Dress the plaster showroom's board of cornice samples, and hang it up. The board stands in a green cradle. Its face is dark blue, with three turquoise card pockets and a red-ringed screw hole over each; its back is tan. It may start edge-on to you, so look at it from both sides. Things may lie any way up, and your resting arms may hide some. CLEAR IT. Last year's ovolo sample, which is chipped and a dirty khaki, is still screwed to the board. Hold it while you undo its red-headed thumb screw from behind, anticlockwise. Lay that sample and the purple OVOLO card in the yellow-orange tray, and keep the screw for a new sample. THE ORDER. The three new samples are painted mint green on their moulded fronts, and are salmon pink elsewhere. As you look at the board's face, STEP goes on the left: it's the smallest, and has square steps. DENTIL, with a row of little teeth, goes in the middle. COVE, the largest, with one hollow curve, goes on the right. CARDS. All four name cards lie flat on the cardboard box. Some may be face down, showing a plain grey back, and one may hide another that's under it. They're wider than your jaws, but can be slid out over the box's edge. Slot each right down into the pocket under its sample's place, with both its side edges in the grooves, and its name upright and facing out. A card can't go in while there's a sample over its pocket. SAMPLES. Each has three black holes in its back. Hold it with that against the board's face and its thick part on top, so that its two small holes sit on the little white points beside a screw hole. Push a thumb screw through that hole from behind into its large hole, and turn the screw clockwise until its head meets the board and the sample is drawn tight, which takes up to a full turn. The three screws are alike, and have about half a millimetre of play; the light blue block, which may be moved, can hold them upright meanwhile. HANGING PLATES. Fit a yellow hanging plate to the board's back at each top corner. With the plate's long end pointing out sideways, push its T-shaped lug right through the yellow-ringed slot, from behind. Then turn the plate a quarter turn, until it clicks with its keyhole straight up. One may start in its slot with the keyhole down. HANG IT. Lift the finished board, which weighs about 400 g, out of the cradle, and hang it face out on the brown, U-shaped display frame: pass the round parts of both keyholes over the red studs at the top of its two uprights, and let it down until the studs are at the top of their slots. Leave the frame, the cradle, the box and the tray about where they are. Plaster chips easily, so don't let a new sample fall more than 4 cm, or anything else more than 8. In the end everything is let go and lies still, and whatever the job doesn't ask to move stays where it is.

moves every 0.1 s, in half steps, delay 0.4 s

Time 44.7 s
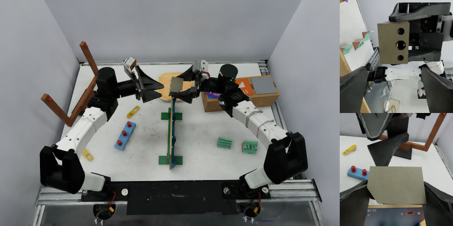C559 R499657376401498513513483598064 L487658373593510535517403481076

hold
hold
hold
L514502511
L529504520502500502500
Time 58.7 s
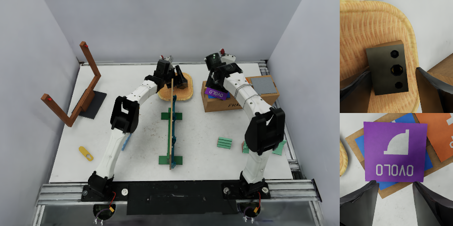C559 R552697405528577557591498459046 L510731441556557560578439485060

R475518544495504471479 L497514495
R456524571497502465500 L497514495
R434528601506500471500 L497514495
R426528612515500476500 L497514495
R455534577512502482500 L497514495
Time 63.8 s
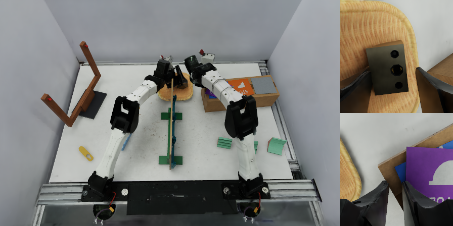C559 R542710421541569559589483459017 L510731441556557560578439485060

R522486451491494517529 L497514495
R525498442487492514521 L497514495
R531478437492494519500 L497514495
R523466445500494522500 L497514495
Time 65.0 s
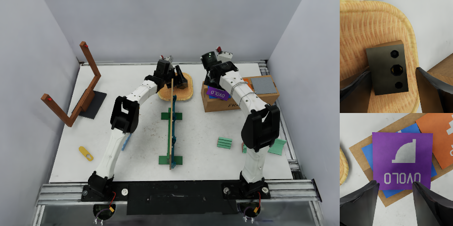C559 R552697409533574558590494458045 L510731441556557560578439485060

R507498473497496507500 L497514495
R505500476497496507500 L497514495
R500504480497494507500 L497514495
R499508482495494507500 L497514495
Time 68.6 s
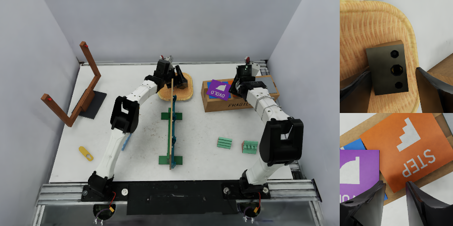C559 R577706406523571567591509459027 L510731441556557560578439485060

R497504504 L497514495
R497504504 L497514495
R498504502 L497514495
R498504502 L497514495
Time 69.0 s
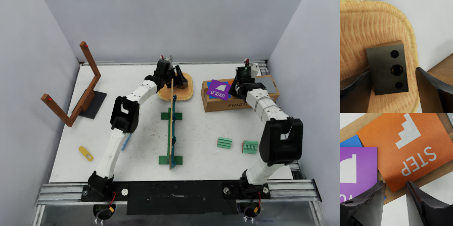C559 R577708405523572566591509459027 L510731441556557560578439485060

R498506502 L497514495
R498504502 L497514495
L497514495
L497514495
L497514495
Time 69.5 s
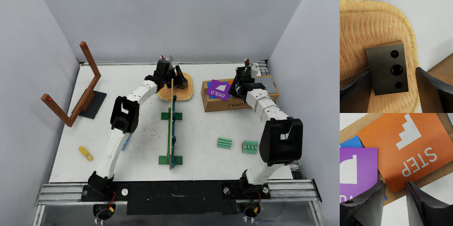C559 R577708406523571566591509459027 L510731441556557560578439485060

L497514495
L497514495
L497514495
L497514495
R500508502 L497514495
R499512504502500500500 L497514495
R500518502500500500500 L497514495
R498524498 L497514495
R500518500 L497514495
R500516498 L497514495
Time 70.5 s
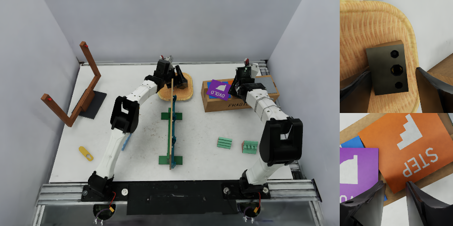C559 R577708406522571567591510459027 L510731441556557560578439485060

R501516494 L497514495
R502518492494502499500 L497514495
R493518495494502499500 L497514495
R484518499494502499500 L497514495
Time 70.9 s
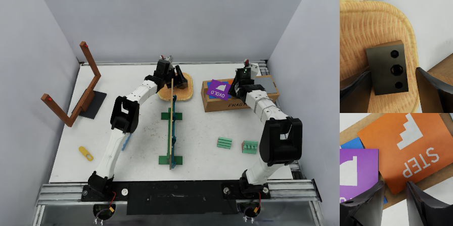C559 R577709406522570568591511460027 L510731441556557560578439485060

R479516502494502499500 L497514495
R472516507492502498500 L497514495
R464516509492502500500 L497514495
R457516512492500500500 L497514495
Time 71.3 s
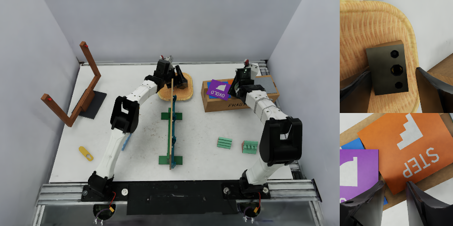C559 R577709407522569568591511459027 L510731441556557560578439485060

R453516509491498502500 L497514495
R454516507491496502500 L497514495
R463518501489496502500 L497514495
R473520495487496502500 L497514495
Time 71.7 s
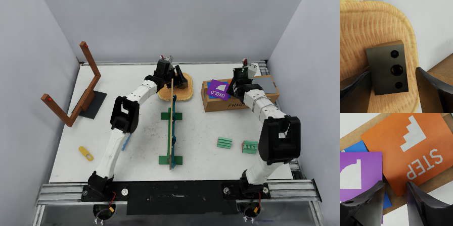C559 R575709408524569569590510458027 L510731441556557560578439485060

R480514490487498502500 L497514495
R482506488487498502500 L497514495
R484500487487498502500 L497514495
R487494485487496502500 L497514495
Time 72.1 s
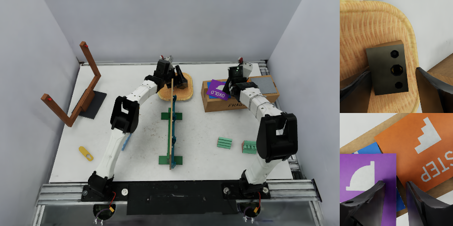C559 R571709410524568569590510458027 L510731441556557560578439485060

R488484488487496502500 L497514495
R490474490490496500500 L497514495
R497470485490502500500 L497514495
R503466482490508498500 L497514495
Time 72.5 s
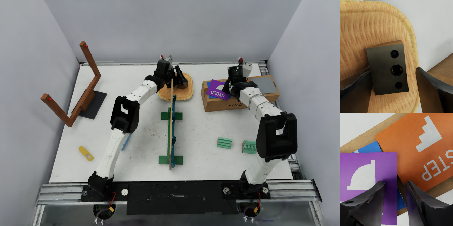C559 R571709410524569568590510458027 L510731441556557560578439485060

R475462481487506495519 L497514495
R447454482485504493519 L497514495
R424450483486502489514 L497514495
R423460479484502487500 L497514495
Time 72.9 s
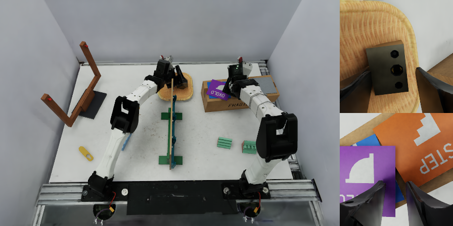C559 R571708408523573564590508458027 L510731441556557560578439485060

R450476476484506487500 L497514495
R471478482488508488500 L497514495
R481478492494508489500 L497514495
R480472500498506491500 L497514495
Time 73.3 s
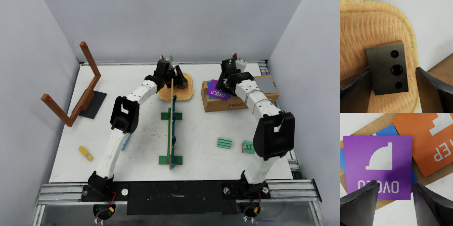C559 R561702407523576561591506459045 L510731441556557560578439485060

R477470504502502492500 L497514495
R481470504502502492500 L497514495
R485474503502502492500 L497514495
R487474504502502492500 L497514495
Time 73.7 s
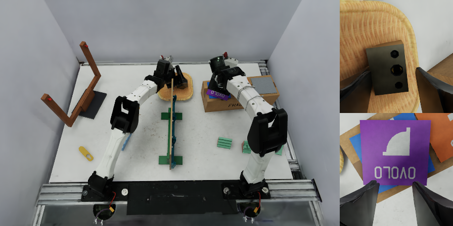C559 R554701405525579556591501459045 L510731441556557560578439485060

R487476504502502492500 L497514495
R487474504503502493500 L497514495
R491476504503502493500 L497514495
R495478503503502493500 L497514495
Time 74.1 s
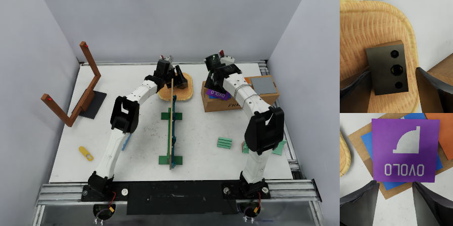C559 R550699406524579557591501459045 L510731441556557560578439485060

R500480502503504494500 L497514495
R502480502503504494500 L497514495
R502480502503504494500 L497514495
R502480502503502493500 L497514495
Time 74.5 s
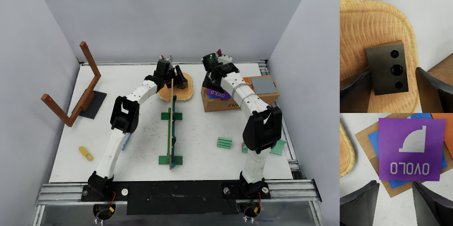C559 R548699406524579557592501460045 L510731441556557560578439485060

R502482502503502494500 L497514495
R502490498 L497514495
R502498498 L497514495
L497514495
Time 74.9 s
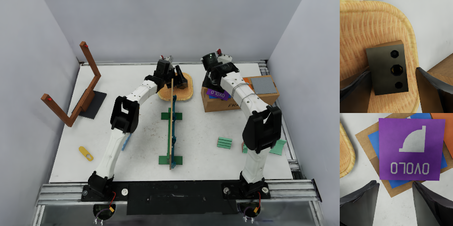C559 R548698406525578557591500460045 L510731441556557560578439485060

L497514495
L497514495
L497514495
L497514495
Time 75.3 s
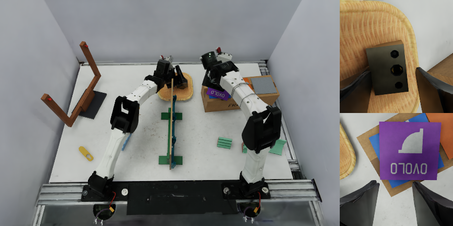C559 R548696406527577558591499459045 L510731441556557560578439485060

R510496514507494503481 L497514495
R519494526515490507481 L497514495
R548502524517490507486 L497514495
R573510510515490507500 L497514495
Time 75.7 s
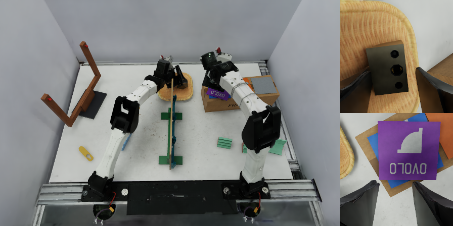C559 R548696406527577557591498459045 L510731441556557560578439485060

R569500503515492507500 L497514495
R566492507519490508500 L497514495
R563492510521488508500 L497514495
R548498507517486507500 L497514495
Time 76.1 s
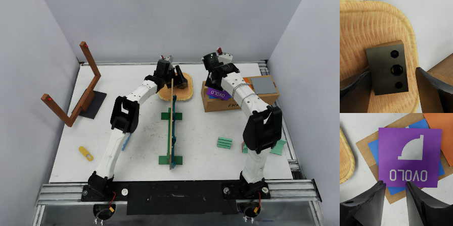C559 R551699408526576560592500460027 L510731441556557560578439485060

R554506504513490507500 L497514495
R548508503513492507500 L497514495
R545512497511492506500 L497514495
R538512495509492504500 L497514495
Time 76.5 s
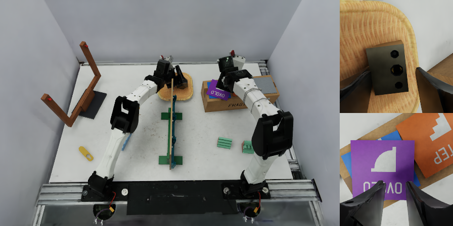C559 R564700408526573563591503459027 L510731441556557560578439485060

R525502499509492504500 L497514495
R513504498507492503500 L497514495
R503508494506492503500 L497514495
R502514490504492503500 L497514495
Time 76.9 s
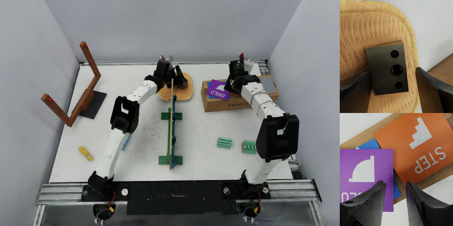C559 R573703408526572564591505458027 L510731441556557560578439485060

R500514488503492505500 L497514495
R502512490503492505500 L497514495
R500510490503492505500 L497514495
R502510490504492503500 L497514495
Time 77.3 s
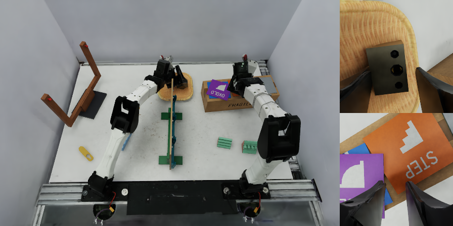C559 R576705408526571565590506457027 L510731441556557560578439485060

R502506490504492503500 L497514495
R502502492504492503500 L497514495
R501496494506494503500 L497514495
R501496494506494503500 L497514495
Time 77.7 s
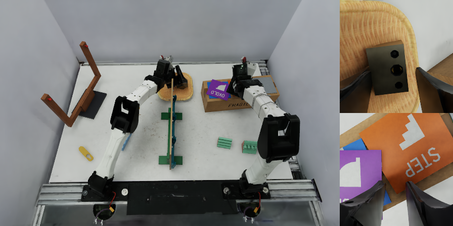C559 R576708407526572564590506458027 L510731441556557560578439485060

R501496494506494503500 L497514495
R502496492504494503500 L497514495
R501496494504494503500 L497514495
R500496498 L497514495
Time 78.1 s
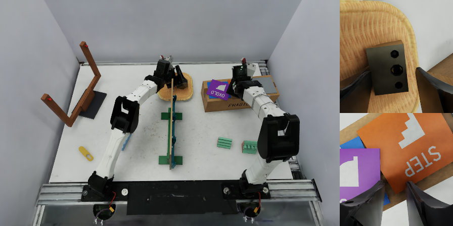C559 R576709407526572564591505458027 L510731441556557560578439485060

L497514495
L497514495
L497514495
L497514495
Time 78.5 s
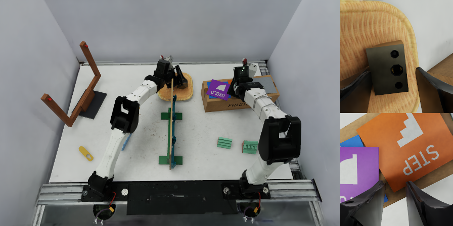C559 R576709406524572566591507459027 L510731441556557560578439485060

R500506502 L497514495
R499510504 L497514495
R500518502 L497514495
R500526498 L497514495
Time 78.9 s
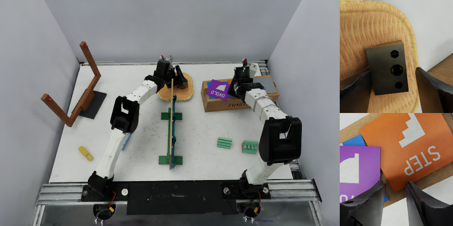C559 R576708406522571567592508461027 L510731441556557560578439485060

R501524496 L497514495
R500518498 L497514495
R503518496 L497514495
R503520494494504499500 L497514495
R494520497494504501500 L497514495
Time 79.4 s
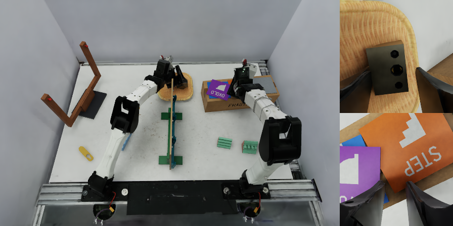C559 R576709407522570568592508461027 L510731441556557560578439485060

R485520501494504501500 L497514495
R479520504492504498500 L497514495
R472518509494504499500 L497514495
R465518512494504499500 L497514495
R457518514493502503500 L497514495
R452518517493500505500 L497514495
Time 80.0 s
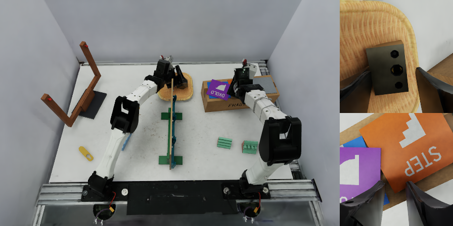C559 R576709407522570568592508461027 L510731441556557560578439485060

R450518517493500505500 L497514495
R462520509491500504500 L497514495
R472522499489500504500 L497514495
R483516495487502504500 L497514495
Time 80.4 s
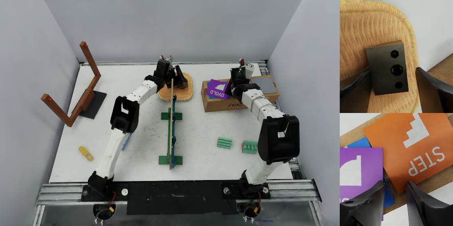C559 R573709408525569568592507461027 L510731441556557560578439485060

R487508493487502504500 L497514495
R487502491487502502500 L497514495
R490496490489500502500 L497514495
R491486494491500502500 L497514495
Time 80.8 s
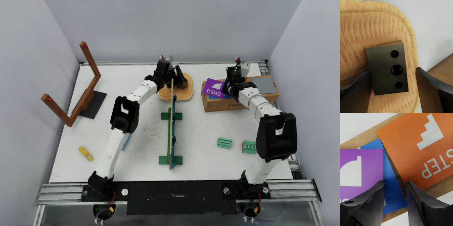C559 R570709410524568569592507461027 L510731441556557560578439485060

R491476496493500503500 L497514495
R496470491491506502500 L497514495
R503466486490510500500 L497514495
R475462483488510498519 L497514495
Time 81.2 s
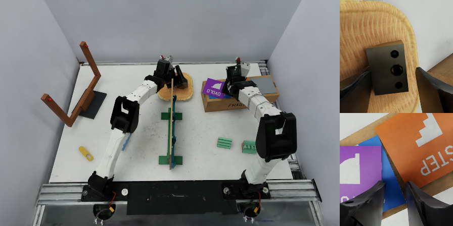C559 R570709409524571567592506461027 L510731441556557560578439485060

R447462482486508497519 L497514495
R422462481485506493514 L497514495
R420474481483506493500 L497514495
R447488480481510490500 L497514495
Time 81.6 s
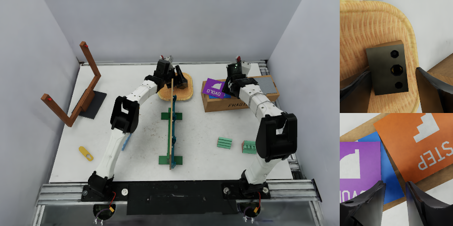C559 R570707407524573564592505460029 L510731441556557560578439485060

R467494483485510491500 L497514495
R477490492489510492500 L497514495
R478486500495508493500 L497514495
R477484504499506494500 L497514495
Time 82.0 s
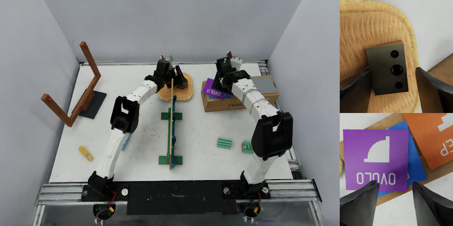C559 R557700406522576561593503462045 L510731441556557560578439485060

R479486504499506494500 L497514495
R483488503499506494500 L497514495
R484488507499506494500 L497514495
R485488505499506494500 L497514495
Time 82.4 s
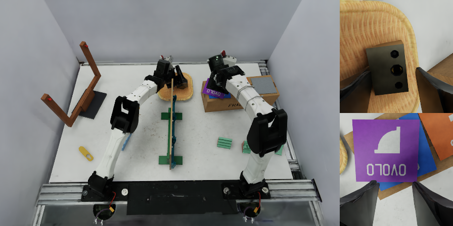C559 R553699405523578558592501462045 L510731441556557560578439485060

R485488505501504494500 L497514495
R487490506501506496500 L497514495
R493494503501506496500 L497514495
R497494506501506496500 L497514495
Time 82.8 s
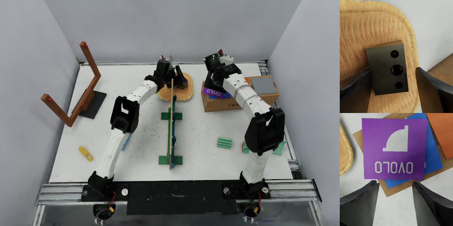C559 R549698406523578558593501462045 L510731441556557560578439485060

R499496504499506494500 L497514495
R499496504499506494500 L497514495
R499494504499506494500 L497514495
R500496502501506496500 L497514495
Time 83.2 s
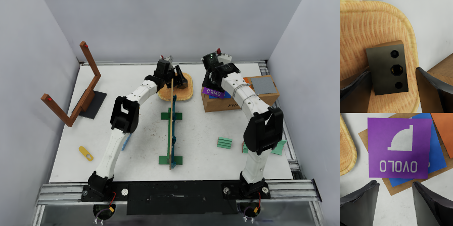C559 R548697406523578558593501463045 L510731441556557560578439485060

L497514495
L497514495
L497514495
L497514495
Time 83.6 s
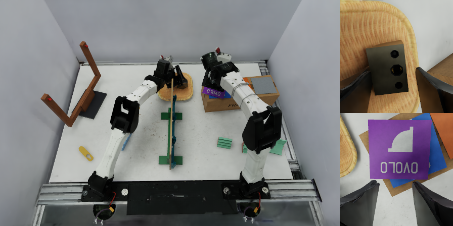C559 R547696407524578558592500462045 L510731441556557560578439485060

L497514495
L497514495
L497514495
L497514495
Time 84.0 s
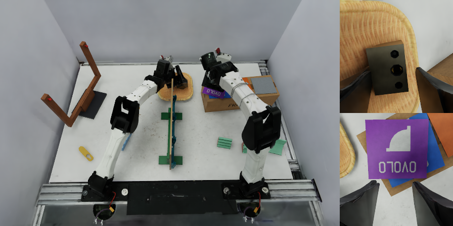C559 R548696406527578557592498460045 L510731441556557560578439485060

L497514495
L497514495
L497514495
L497514495
L497514495
L497514495
L497514495
L497514495
L497514495
L497514495
R504504519500496500490 L497514495
R510508534500494500490 L497514495
R523518559500492500493 L497514495
R535530572498492500500 L497514495
R537530560498494502500 L497514495
R539528562498494502500 L497514495
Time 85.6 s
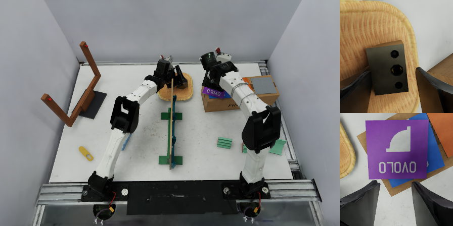C559 R547696407526577558592499460039 L510731441556557560578439485060

R535524564498492502500 L497514495
R525516560500492502500 L497514495
R526522564502492502500 L497514495
R534526566502494502500 L497514495
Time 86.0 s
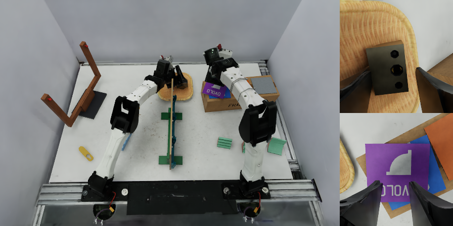C559 R552700416527577558592498461036 L510731441556557560578439485060

R533520563504496503500 L497514495
R526534544502496502500 L497514495
R517548518496496501500 L497514493
R509538506495496503500 L497514495
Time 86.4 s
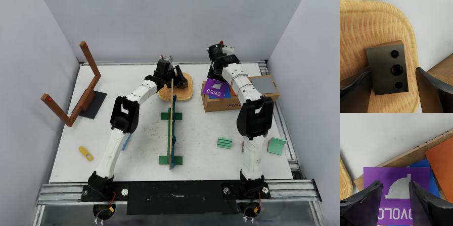C559 R556703425526577558593498462036 L510731441556557560578439485060

R504538501495496503500 L497514495
R505542495493496503500 L497514495
R505544493492496500500 L497514495
R505542493492494500500 L497514495
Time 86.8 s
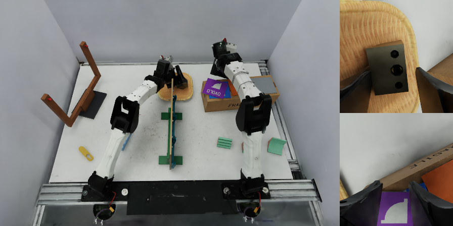C559 R560705433526575560592499461036 L510731441556557560578439485060

R503538496494492501500 L497514495
R500536490494484501500 L497514495
R496534481494478501500 L497514495
R490526466494466501500 L497514495
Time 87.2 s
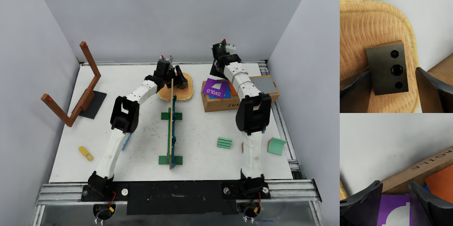C559 R560707433525575561592500462036 L510731441556557560578439485060

R484510454496458501500 L497514495
R481510441493452503500 L497514495
R480510437493450503500 L497514495
R480512433491448502500 L497514495
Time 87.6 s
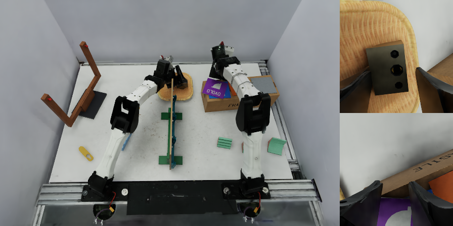C559 R559711433523575562594498467036 L510731441556557560578439485060

R480514433492448500500 L497514495
R484518436489456502500 L497514495
R487520439487462502500 L497514495
R493510452487474502500 L497514495
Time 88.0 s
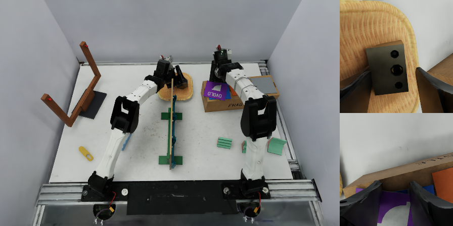C559 R556710427511575565599498485036 L510731441556557560578439485060

R497498463489482502500 L497514495
R499488471489488502500 L497514495
R502474478491492502500 L497514495
R504468466493494503500 L497514495
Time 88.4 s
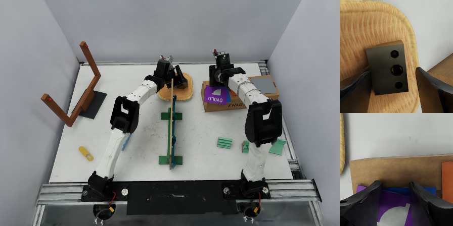C559 R553710422500575566600498503036 L510731441556557560578439485060

R507466463495494503500 L497514495
R508470457497496504500 L497514495
R508472461 L497514495
R507478463 L497514495
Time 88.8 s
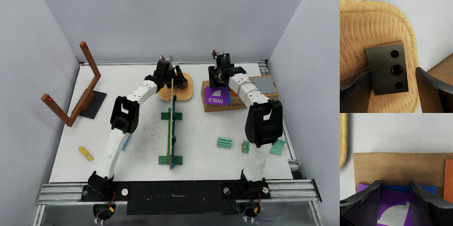C559 R553709420497577564600498507036 L510731441556557560578439485060

R508492461495496503500 L497514495
R508502459493496503500 L497514495
R508502457493496503500 L497514495
R508496457495496503500 L497514495
